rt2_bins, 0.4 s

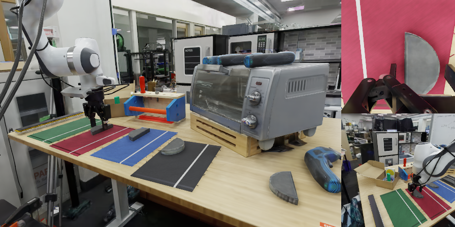R 539 305 19, 0 -1 -100, 3 100 -1, 67. Camera -16 -410 305, 81 52 -28, 53 -85 -5

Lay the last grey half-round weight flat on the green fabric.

0 125 112 164 128 128 128 51
